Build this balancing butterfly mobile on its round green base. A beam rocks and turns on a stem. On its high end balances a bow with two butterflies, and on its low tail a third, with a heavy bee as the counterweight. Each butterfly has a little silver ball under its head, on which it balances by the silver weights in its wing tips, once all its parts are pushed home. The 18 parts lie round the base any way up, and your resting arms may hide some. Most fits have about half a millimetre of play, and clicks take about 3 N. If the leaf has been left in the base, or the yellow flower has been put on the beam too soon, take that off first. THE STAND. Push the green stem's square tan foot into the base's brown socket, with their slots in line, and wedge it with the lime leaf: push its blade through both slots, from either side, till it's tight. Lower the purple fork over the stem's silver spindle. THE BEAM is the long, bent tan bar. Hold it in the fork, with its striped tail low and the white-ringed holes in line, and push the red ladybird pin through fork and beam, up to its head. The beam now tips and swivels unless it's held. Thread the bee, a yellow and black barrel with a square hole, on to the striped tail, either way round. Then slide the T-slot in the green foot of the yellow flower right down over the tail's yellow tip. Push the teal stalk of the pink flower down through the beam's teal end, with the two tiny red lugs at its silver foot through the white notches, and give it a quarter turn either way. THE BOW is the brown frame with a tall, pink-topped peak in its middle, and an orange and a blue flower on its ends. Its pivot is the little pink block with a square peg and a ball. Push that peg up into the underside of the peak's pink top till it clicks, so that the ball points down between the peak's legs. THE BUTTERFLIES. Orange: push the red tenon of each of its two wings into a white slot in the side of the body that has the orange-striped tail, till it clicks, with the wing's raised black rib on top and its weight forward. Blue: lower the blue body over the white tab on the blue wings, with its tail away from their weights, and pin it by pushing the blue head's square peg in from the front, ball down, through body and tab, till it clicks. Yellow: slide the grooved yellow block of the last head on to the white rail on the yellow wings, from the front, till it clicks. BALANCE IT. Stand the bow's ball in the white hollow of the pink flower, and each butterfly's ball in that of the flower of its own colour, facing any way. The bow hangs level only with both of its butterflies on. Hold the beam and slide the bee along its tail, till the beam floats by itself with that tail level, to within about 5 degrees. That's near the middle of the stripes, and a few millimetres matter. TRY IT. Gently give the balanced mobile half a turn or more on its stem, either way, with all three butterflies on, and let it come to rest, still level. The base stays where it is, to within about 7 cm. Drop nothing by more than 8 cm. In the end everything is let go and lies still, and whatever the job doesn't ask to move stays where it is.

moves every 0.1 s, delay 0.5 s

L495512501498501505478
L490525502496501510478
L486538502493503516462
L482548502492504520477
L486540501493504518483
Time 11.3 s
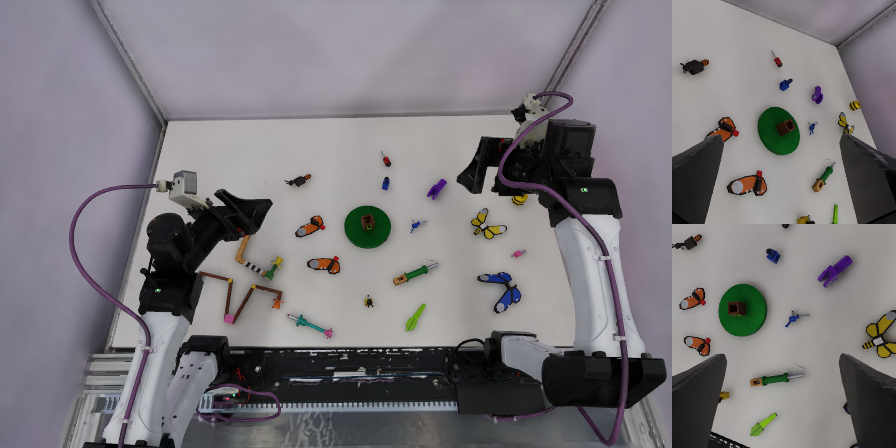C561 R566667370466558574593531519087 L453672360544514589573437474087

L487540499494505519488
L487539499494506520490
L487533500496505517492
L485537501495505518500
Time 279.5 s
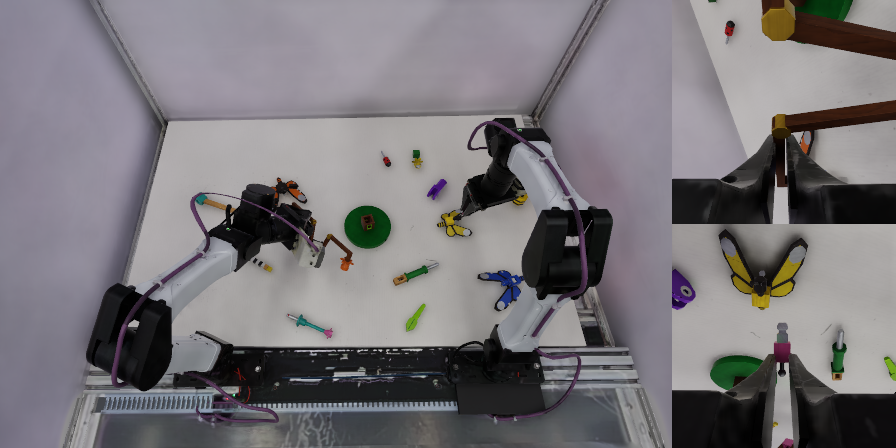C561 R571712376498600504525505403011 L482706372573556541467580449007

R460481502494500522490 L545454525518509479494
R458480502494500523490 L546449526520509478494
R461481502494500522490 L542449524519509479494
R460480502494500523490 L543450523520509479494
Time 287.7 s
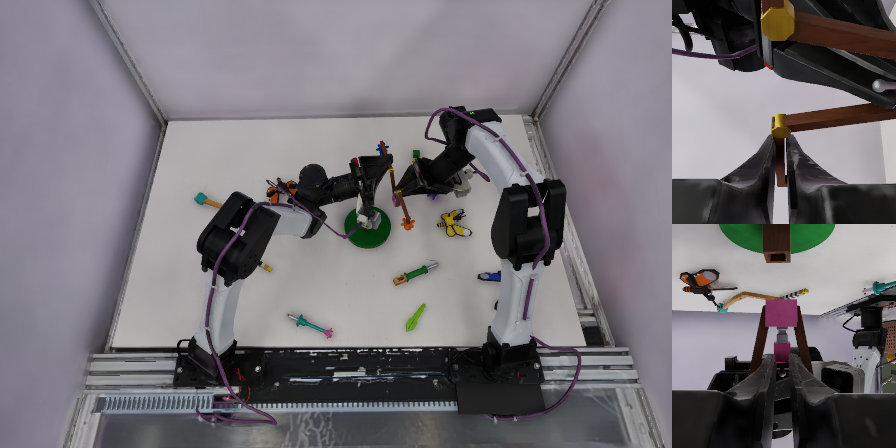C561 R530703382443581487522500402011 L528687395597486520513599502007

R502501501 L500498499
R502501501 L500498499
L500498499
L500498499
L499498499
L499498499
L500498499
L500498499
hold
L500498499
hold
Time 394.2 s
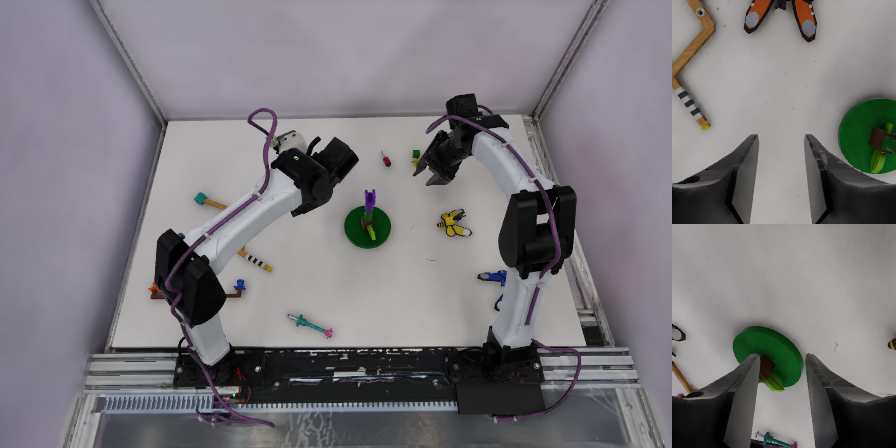C561 R547712402477590537581539457036 L471693375467577555586501552034

R490507522515486489500 L467518502490486492500
R490510521514486489500 L466524504490485492500
R490511521514486489500 L469528507490486492500
R490512520514486489500 L471530508490486492500
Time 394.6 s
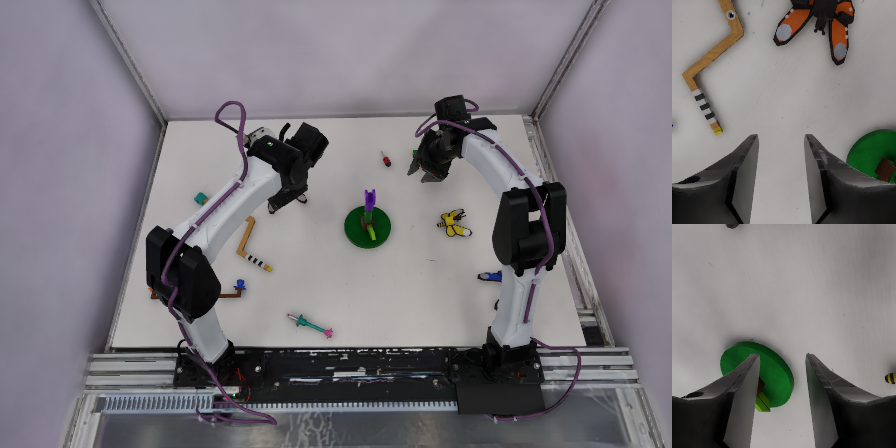C561 R545715407478588542589536471036 L459695378463581545577499564034

R490514519513486488500 L471530510491485491500
R490514519513486488500 L471530511492485491500
R490515518513486488500 L473527513493485491500
R490514518513486488500 L474526515494485491500
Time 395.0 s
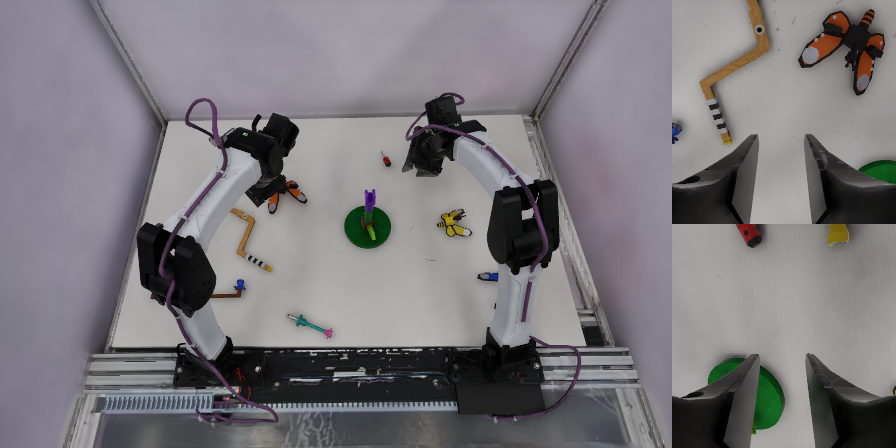C561 R541717412479584550595531489036 L446701382461586533565500576034

R490513518514486488500 L475525518495485491500
R490513518514486489500 L477522519497486491500
R489513518513486489500 L479520518498487491500
R490512517513487490500 L484517516499489492500
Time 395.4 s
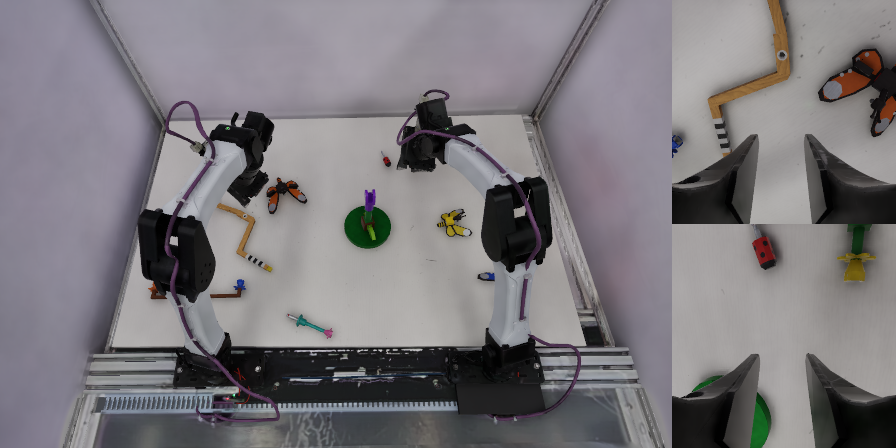C561 R538720417479581555597523504036 L435710386461590519553505585034

R491510516512489491500 L488514514499491493500
R492507514511490492500 L492511512500493493500
R493505511509493493500 L495508509500494494500
R493507510507494494500 L497507506500495495500
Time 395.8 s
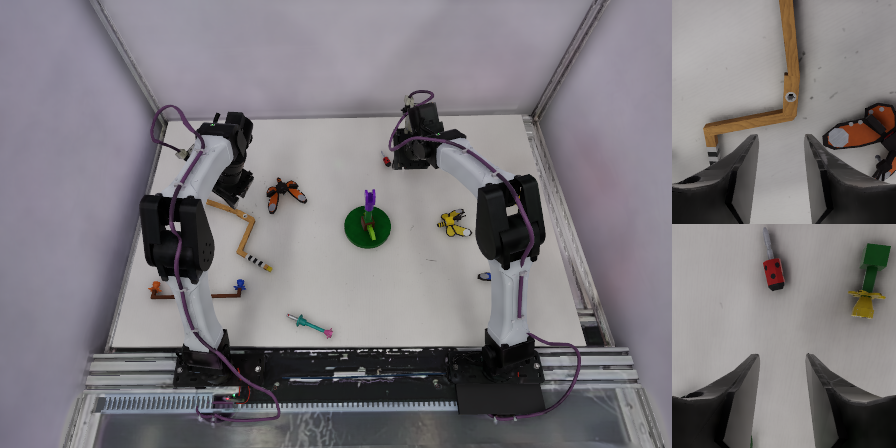C561 R536723421478577560597514519036 L426719391463592510542507591034

R493508509506496496500 L499505504500496495500
R493509510505497497500 L500506503500497496500
R493506511506497497500 L500506502500497496500
R493503512506498497500 L499507501500498496500
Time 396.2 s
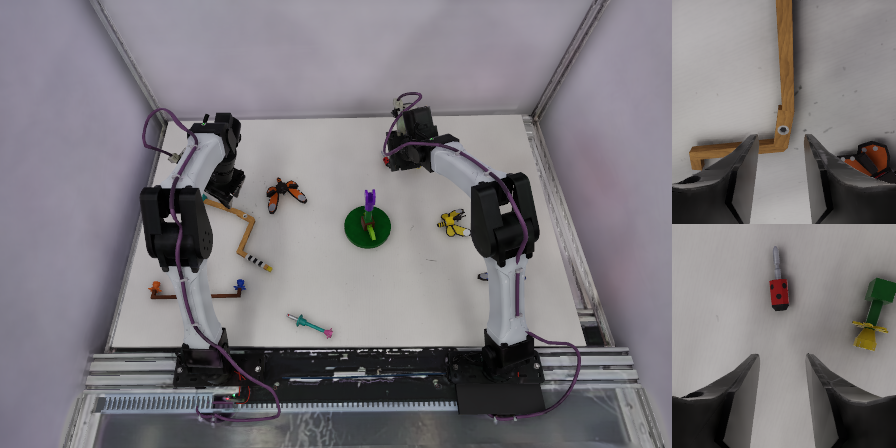C561 R534725424476574563596507528036 L422724394465593507537507593034

R492500513507498498500 L499509499499498496500
R492496513507498498500 L499509497499498496500
R492493513507498499500 L500509495497498496500
R493491512507499499500 L501508493497498496500
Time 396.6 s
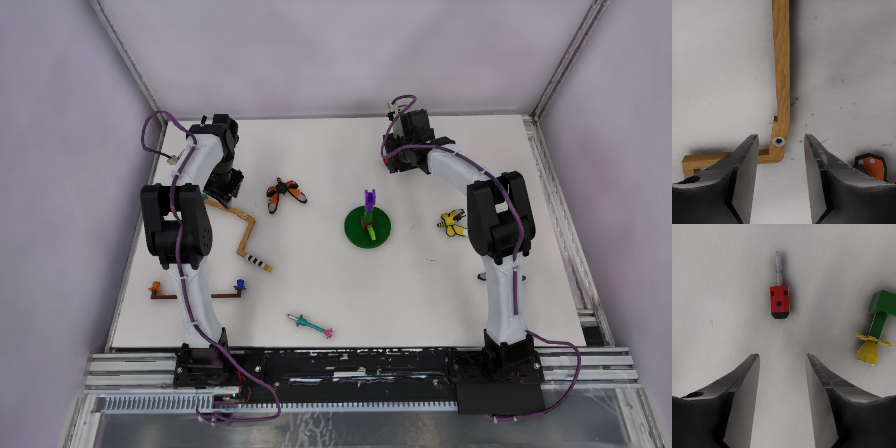C561 R534729425476574563595505531036 L421726395465594507536506593034

R493490511507499500500 L501505494497499496500
R493491509507499500500 L502504494497499496500
R494491509506499500500 L502504493497499496500
R494492507505500500500 L501503493497499497500
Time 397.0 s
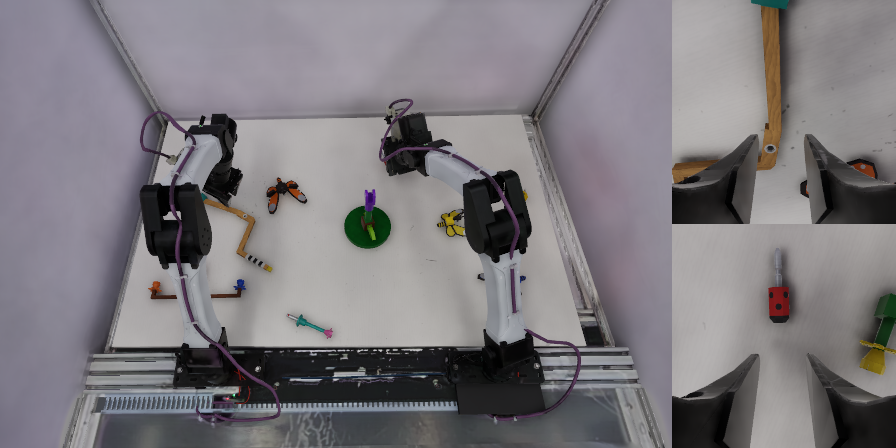C561 R533732426477575562595503532036 L420727396465593509535504594034

R497495505503500499500 L501503494497499498500
R499496503 L501502495
R500497502 L501502496
R501499501 L500501497
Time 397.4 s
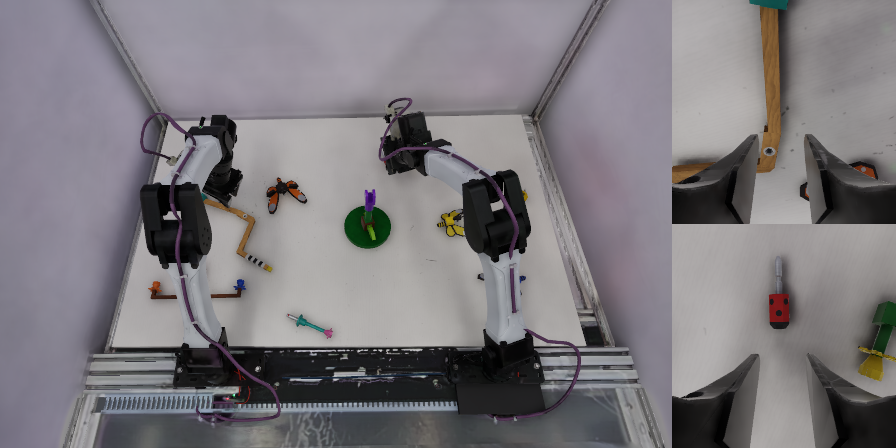C561 R533731427476573564594502533036 L420727397467594509535503594034

hold
hold
R501502499
R501502498
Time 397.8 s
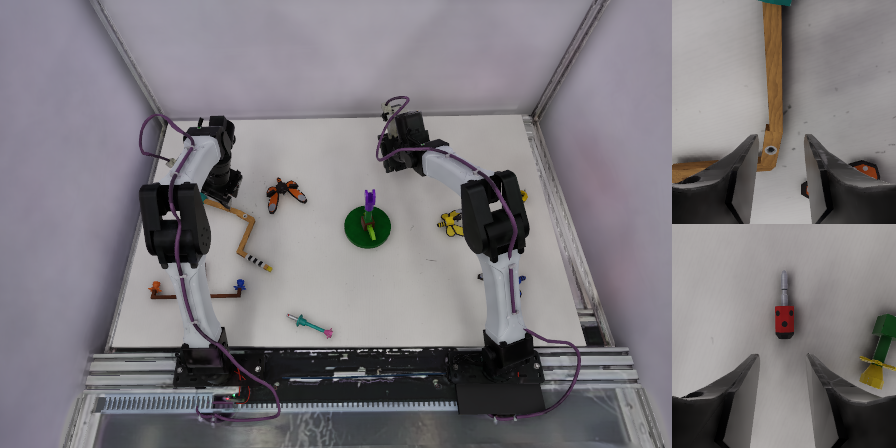C561 R531729428476571567594500533036 L421728396469595507534504594034

R501503498
R501503498
R501502498
R501502498
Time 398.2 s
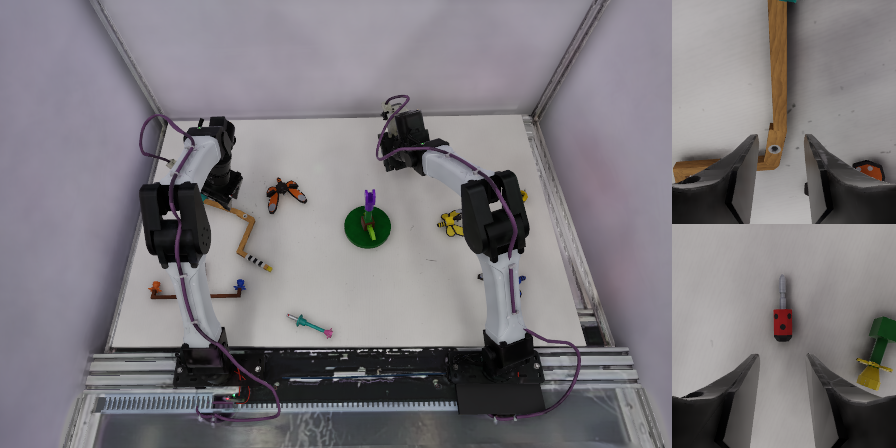C561 R531729429476571567594500533036 L421728395469595506534505594034

R501502498
R501502498
R501502498
R500502498
R501502498
R500502498
R501502499
R499508504 L497507501
R497512509 L495513501
R496515513 L493518501500500501500
R495511514 L492519501
R496505513 L493516502
R496499513 L494513503
R496497513 L495511503
R496499512 L495511503
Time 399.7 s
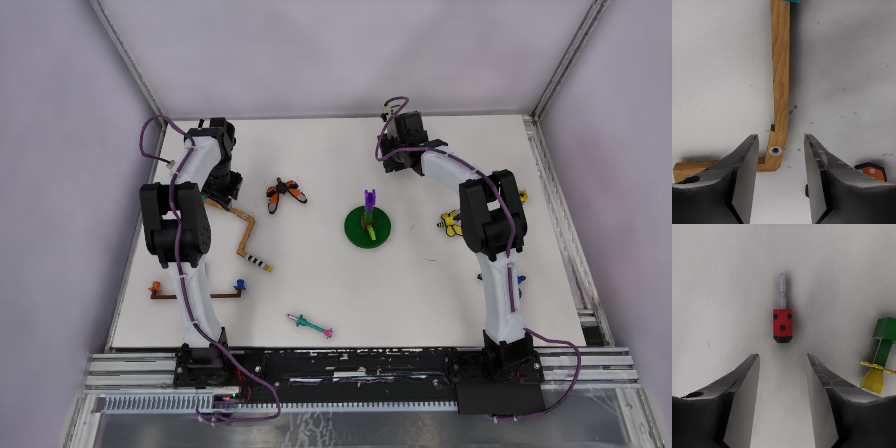C561 R531734430477572565594500533036 L420731394469595505533506594034

R497501510 L494512502
R497502509 L494511501
R498499507 L495508501
R498498506 L496505501
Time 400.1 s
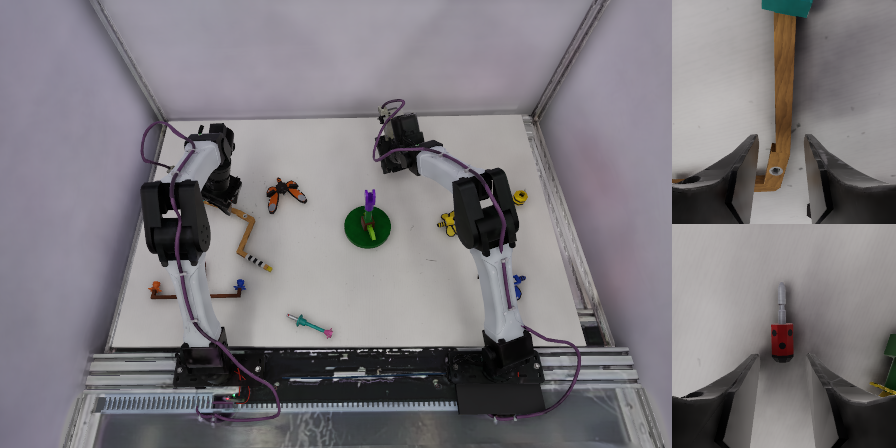C561 R530736433477572565594500533036 L419735395469595505532506594034

R499498503 L497503500
R499498503 L498503500
R499498503 L498503499
R499498503 L498502499
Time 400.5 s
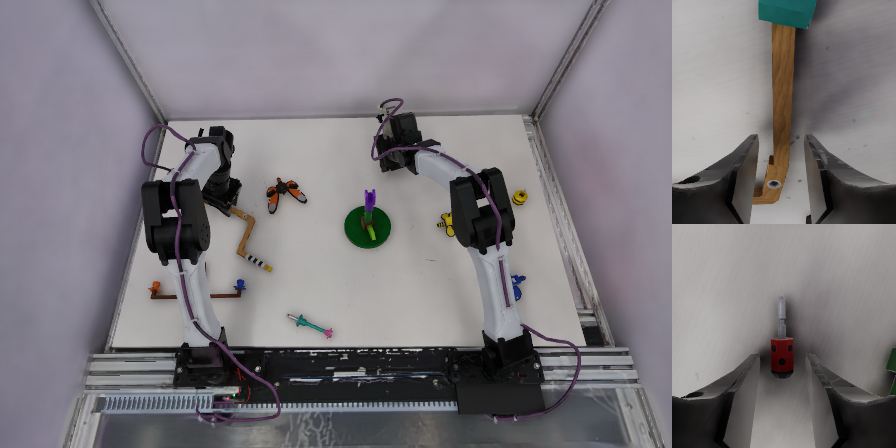C561 R529737435477572566594500533036 L418737395469595505532506595034

R499498503 L498501500
R500498502
R500498501
R500498500
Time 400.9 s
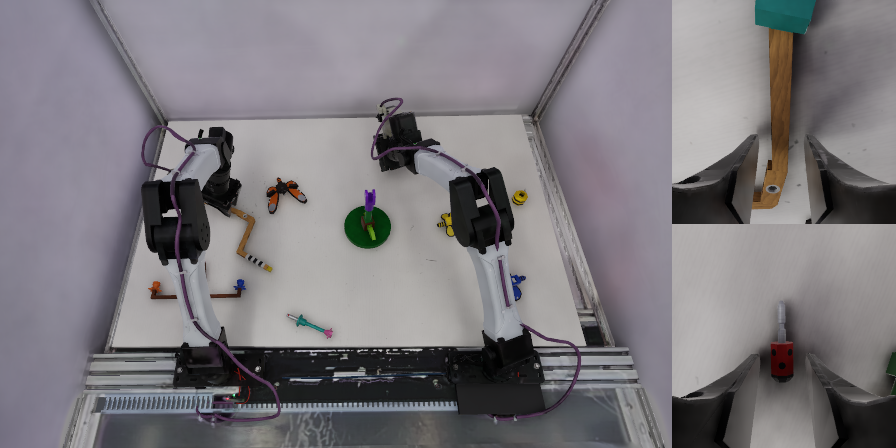C561 R529737435477572566594500533036 L418738395469595505533506594034

R500498501
hold
hold
hold
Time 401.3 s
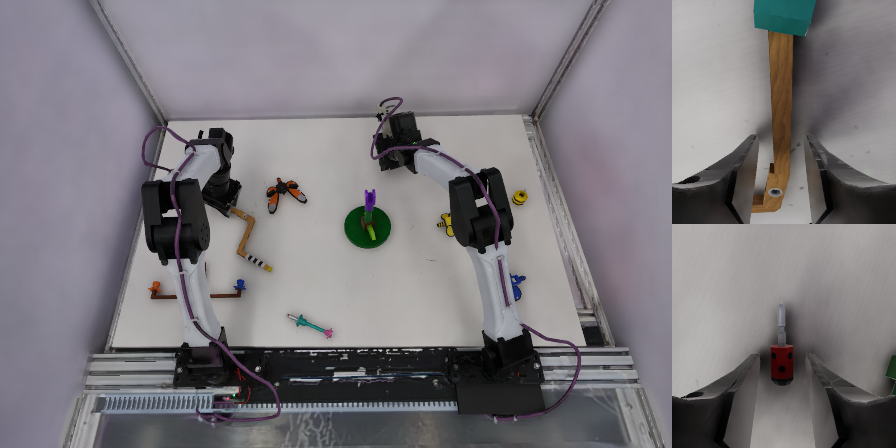C561 R529737435477571566594500533036 L418738395468595506534506594034

R500499500500500499463 L500500500500500500467
R500499500500500499463 L500500500501500500467
R500499500500500499474 L500500500501500500478
R500500500500500500485 L500500500500500500490
R500500500500500500485 L500499500500500500490
R500500500500500500485 L500499499500500500489
